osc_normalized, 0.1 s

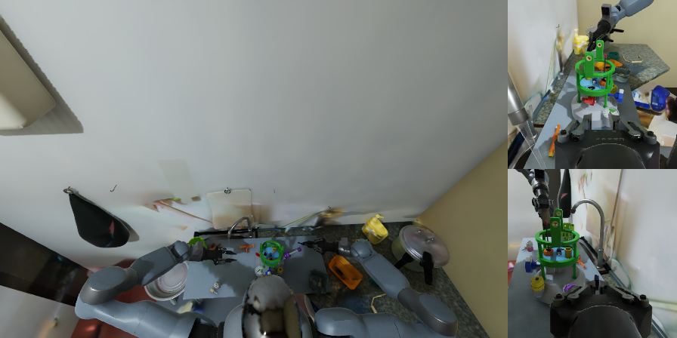R 420 -271 203, 35 85 -40, 93 -35 7, 8. L 360 127 221, 5 -87 -50, -100 -6 1, 29. Camera -41 38 1313, 70 -3 -72, -5 -100 -1

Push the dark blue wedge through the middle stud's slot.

[-0.046, 0.078, -0.009, 0.011, 0.008, 0.038, 1.00, 0.000, 0.000, 0.000, 0.000, 0.000, 0.000, 0.41]
